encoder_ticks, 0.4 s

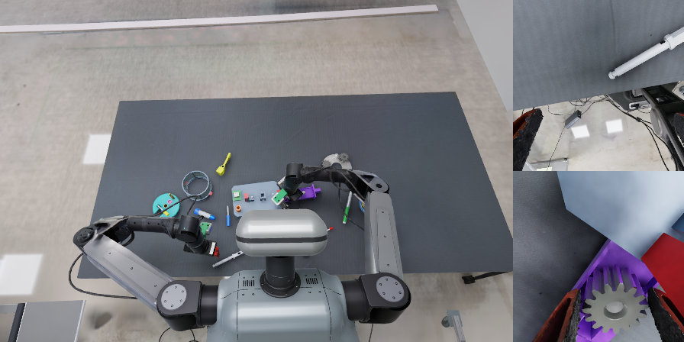R joints 20 160 -80 -22 -85 -49, 410 -82 32, -1 3 -100, 77 64 1, 42. L joints -21 119 -23 12 88 -84, 161 254 128, -18 -6 -98, -20 -98 9, 92. Camera 23 44 1189, 40 1 -92, -3 -100 -2
2275,3873,1140,1803,1079,1496,42,1811,3403,1786,2188,3052,1089,92

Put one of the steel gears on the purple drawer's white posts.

2271,3874,1140,1796,1077,1496,55,1811,3403,1786,2188,3052,1089,92
